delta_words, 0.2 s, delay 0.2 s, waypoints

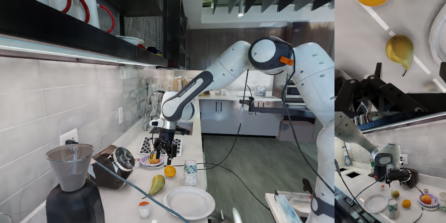R -21 437 908, -14 98 -12, 64 0 -77, 84. Camera 575, 0 20 98, 100 0 0

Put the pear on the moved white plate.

R left 5 down 2 away 2 ccw 1 open 1
